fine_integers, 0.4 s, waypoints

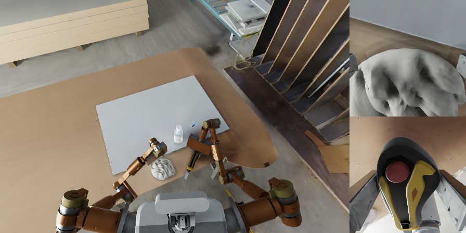R 398 -146 58, -29 16 -94, -49 -87 0, 43. L 386 123 38, 0 0 -100, 59 -81 0, 84. Camera -103 29 1307, 55 -3 -83, -5 -100 0
39792,-14590,5793,-29181,7679,4922,4260,38640,12263,3779,29857,9663,-2,8397

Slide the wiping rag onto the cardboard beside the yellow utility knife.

41686,-18150,4391,-24486,16041,4263,0,37596,10880,8902,29944,9214,177,8397
